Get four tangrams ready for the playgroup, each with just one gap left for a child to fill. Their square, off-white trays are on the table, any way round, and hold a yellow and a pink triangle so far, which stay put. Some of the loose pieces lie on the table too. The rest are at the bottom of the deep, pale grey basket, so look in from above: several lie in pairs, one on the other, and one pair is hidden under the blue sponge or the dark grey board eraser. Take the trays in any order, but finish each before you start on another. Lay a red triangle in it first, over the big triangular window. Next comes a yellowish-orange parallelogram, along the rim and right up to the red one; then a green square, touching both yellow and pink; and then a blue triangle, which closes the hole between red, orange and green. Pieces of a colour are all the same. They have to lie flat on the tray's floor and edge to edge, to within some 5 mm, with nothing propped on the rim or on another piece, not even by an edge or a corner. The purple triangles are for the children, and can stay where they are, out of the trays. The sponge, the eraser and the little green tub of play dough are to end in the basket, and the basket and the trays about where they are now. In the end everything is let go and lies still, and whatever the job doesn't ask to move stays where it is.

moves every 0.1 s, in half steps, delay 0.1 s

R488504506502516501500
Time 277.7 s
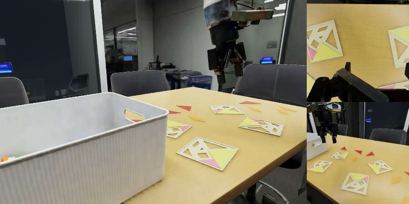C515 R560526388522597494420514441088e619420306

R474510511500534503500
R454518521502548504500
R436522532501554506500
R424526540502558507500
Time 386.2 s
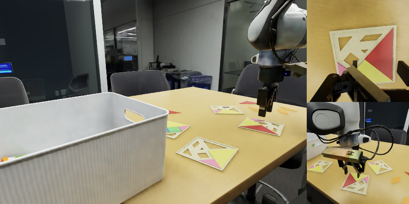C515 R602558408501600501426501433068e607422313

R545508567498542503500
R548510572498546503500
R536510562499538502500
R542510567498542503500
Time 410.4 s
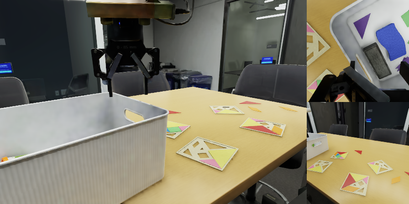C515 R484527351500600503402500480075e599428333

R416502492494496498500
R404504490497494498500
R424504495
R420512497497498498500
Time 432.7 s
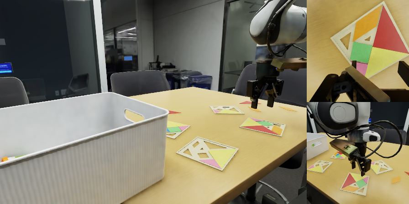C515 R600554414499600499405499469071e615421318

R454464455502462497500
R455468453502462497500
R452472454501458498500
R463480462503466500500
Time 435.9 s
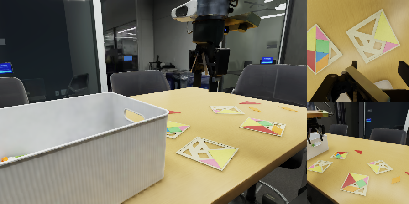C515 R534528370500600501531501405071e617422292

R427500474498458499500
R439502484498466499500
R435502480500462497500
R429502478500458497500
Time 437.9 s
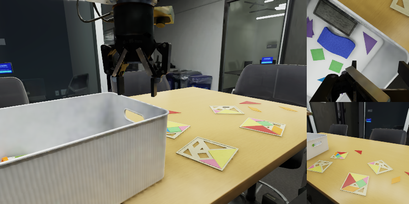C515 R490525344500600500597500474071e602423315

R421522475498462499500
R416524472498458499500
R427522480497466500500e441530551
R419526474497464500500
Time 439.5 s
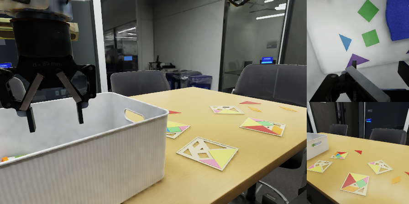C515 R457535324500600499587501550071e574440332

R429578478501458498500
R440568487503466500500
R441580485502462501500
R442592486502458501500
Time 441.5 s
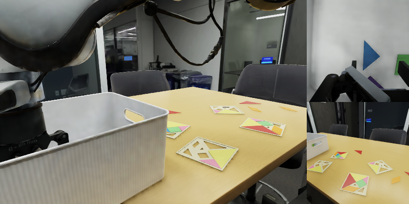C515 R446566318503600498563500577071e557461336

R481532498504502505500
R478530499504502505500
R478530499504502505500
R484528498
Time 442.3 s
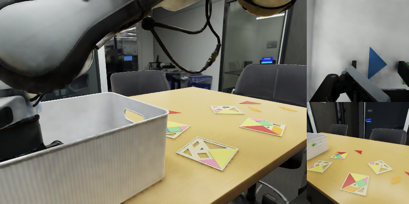C515 R443571318501600499563500577071e555464335

R500494503
R504496501
R506498499
R506498499
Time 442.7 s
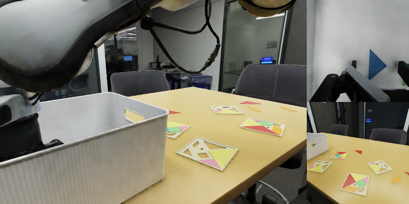C515 R442570318500600499564501577071e555464335

R506498499
R506498499
R506498499
R506498499
R506498499501498498460
R506498499501498498460
R506498499501498498460
R506498499501498498460
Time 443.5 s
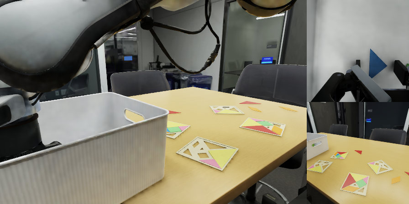C515 R443570318500600499564501577054e555464335

R504498501501500498460
R504498501500500500460
R503500500500500500469
R503502500500500500473
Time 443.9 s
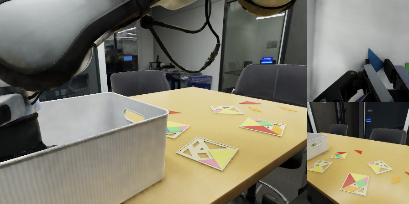C515 R443570318501600500564500577028e555464335

R503500500500500500473
R503500500500500500473
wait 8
R499486502
R500470503
R504446505499516502490
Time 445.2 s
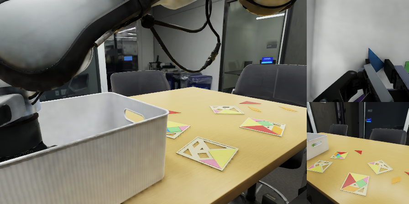C515 R443570318501600500564500577028e555464335

R508426506500532500490
R516414505498546499490
R525408504497552498490
R532410507497554498490
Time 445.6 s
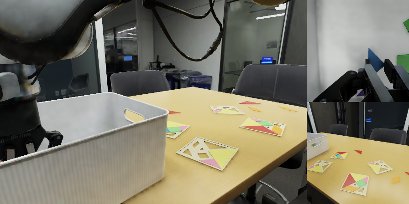C515 R443560320499600501575500566028e558459334

R540416510497556498490
R546422515497556498490
R552426517497556498490
R557430521497556498490
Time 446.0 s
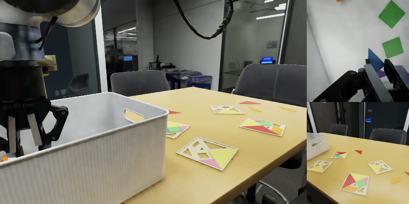C515 R447548322499600501590500543028e563451333

R560434523497556498490
R566438525498556499490
R569442528498556499490
R573448530498556499490
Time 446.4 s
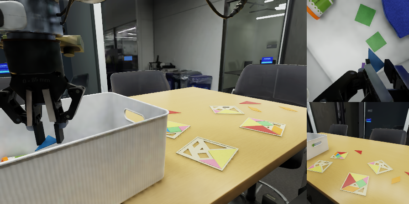C515 R455539326500600500599500516028e571443332

R573450530497556500490
R573456533499556502490
R571458532500556503490
R571464532499556504490
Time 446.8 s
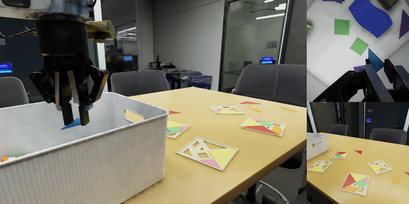C515 R465533331502600500599498487028e580435329

R570466530499554504490
R570470530499554504490
R569472532501554506490
R569474532500556507490
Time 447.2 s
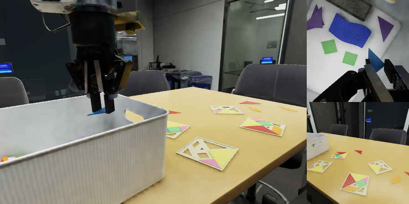C515 R475530336503600500593498463028e588429325

R567476531500556507490
R569478532500554507490
R566480532501554506490
R564482531501554506490
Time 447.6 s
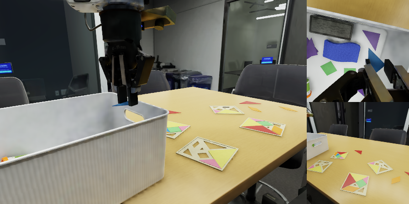C515 R488527343503600500576498435028e598425318

R563482530501554506490
R561484532500554507490
R561486532500554507490
R561488532500554507490
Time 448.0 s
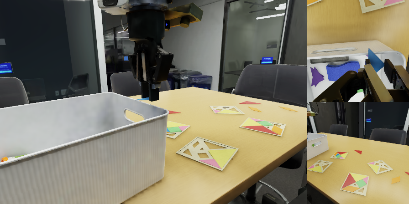C515 R500527349503600500555498416028e605422312

R561490532502554507490
R559492532502554507490
R557492531502552507490
R557494531501552506490
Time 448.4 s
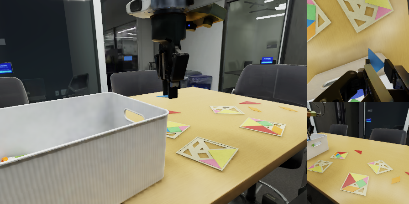C515 R510527355503600500532499405028e611421307

R556494532501552506490
R555496534502554507490
R555498534502554507490
R555498534502554507490
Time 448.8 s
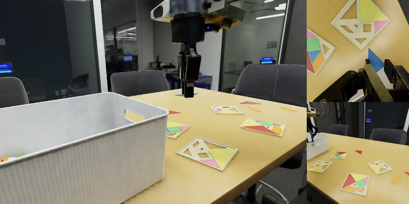C515 R522528361503600500500500400028e616421301

R555498534502552507490
R552500534502552507490
R551500536502552507490
R551502536501552506490
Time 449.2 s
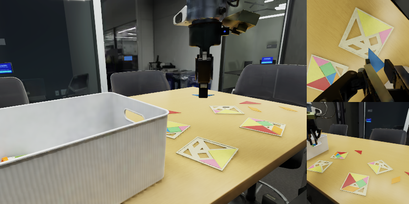C515 R534530367503600500472500404028e619421297

R552502537501552506490
R551504539502552507490
R549504537504554505490
R549506537504554505490
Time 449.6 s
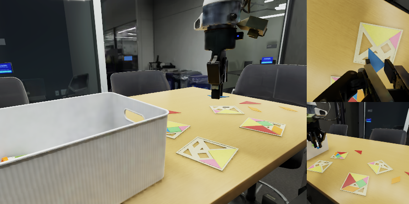C515 R543532372502600499449500414028e621422294

R548506539504552505490
R550506540504552505490
R549508542502552504490
R549510542502552504490
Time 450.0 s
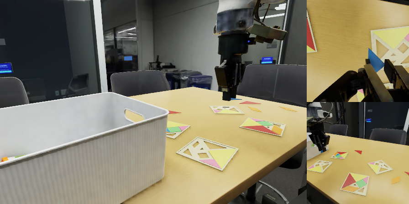C515 R555535378502600499425501434028e621422291

R547510543502552504490
R547512543504552505490
R546512545504552505490
R546514545504554505490
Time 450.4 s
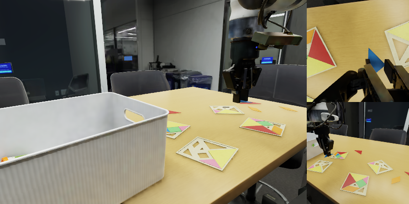C515 R566539383502600499409502458028e619422290

R548514546502554504490
R548516546502552504490e491496526
R547518548502552504490
R545522549502552504490
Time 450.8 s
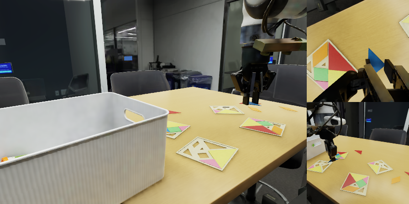C515 R575542388502600499402502483028e618422291

R547526553502552501490
R549530555500552500490
R549534557500550500490
R549536557500550500490
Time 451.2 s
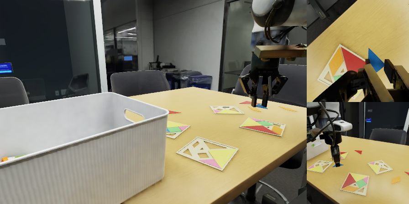C515 R586546393500600500401500515028e617422294

R549538557500550500490
R549542557500550500490
R548544556500552500490
R545548557500552500490
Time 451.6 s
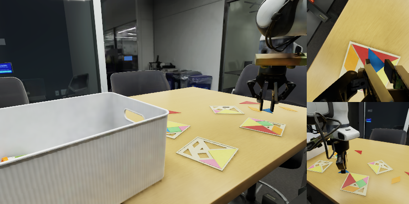C515 R595551398500600500408500539028e615421300

R542550554500550500490
R525540547499534502490
R515540544499518502490
R507538540499506502490
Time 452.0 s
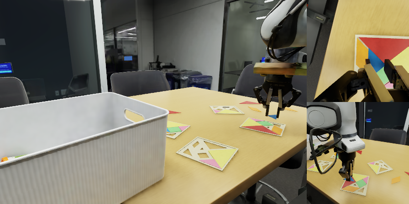C515 R604558402501600500422500563028e615421309

R504538541
R503534540
R497530538
R493526535
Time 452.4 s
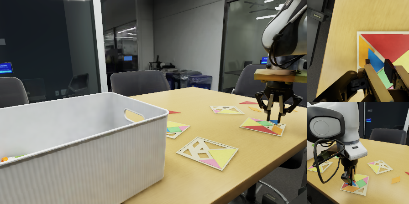C515 R606563403501600500424501565028e616421314

R489524534
R489522534
R489522534
R490522533
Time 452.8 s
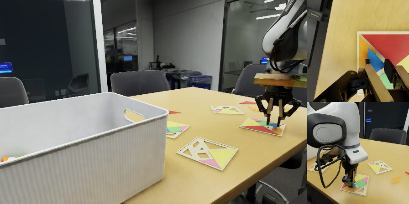C515 R606566403500600500424501565028e617421318

R489516532
R489510532
R489506532
R490502533
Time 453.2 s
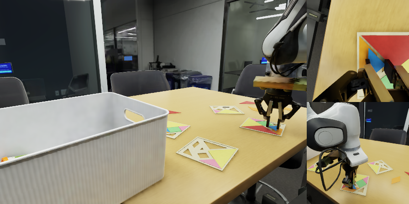C515 R606569403500600499424501565028e617422321

R490502533
R490502530
R491504521
R494504511
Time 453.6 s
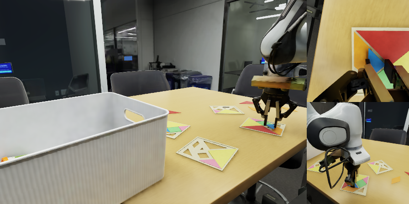C515 R606568406500600500423500564028e617422323

R496502502
hold
R498496496
R499496494
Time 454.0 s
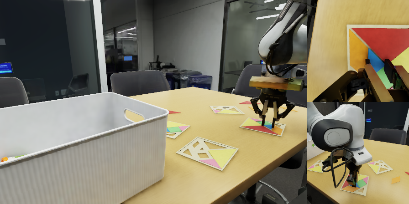C515 R605569408500600499423500564028e618422326

R501496496
R501496496
R504496495
R504496495
R504496495
R504496495
R504496495501500498514
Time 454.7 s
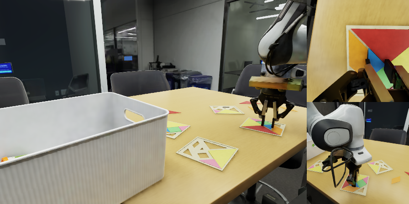C515 R605569408500600499423500564028e618422326

R502496494501500498509
R502498494501500498509
R501500496
R500500497500500500482
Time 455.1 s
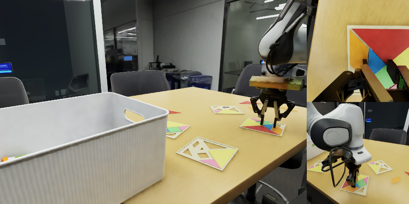C515 R605569407500600500423500564037e618422325

R500500500500500500482
R499500502500500500484
R499502502500500500494
R499488502500500500540
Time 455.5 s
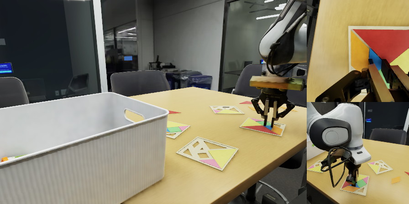C515 R605569407500600500423500564019e617422324

R499474502500500500540
R499444502500500500540
R498418499499500502540
R496428499499500502540
